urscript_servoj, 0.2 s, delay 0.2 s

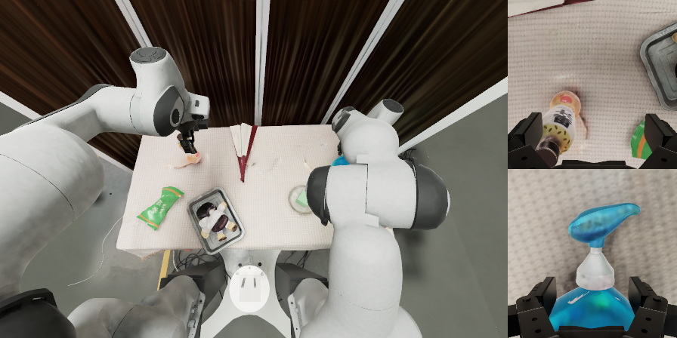R joints 15 46 -39 -101 37 132 -78, 608 -472 48, -3 -1 -100, -15 -99 1, 60. L joints -10 0 4 -123 0 122 36, 532 196 273, 0 0 -100, -100 -6 0, 85. Camera 182 -19 861, 38 0 -92, 2 -100 1
servoj([0.2599, 0.8110, -0.6748, -1.7613, 0.6389, 2.3054, -1.3575]) # right
rq_move(75) # right
servoj([-0.1777, -0.0038, 0.0778, -2.1455, 0.0040, 2.1344, 0.6207]) # left
rq_move(1) # left

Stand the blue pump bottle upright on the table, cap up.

servoj([0.2249, 0.8373, -0.6375, -1.7438, 0.6679, 2.3470, -1.4052]) # right
rq_move(74) # right
rq_move(0) # left
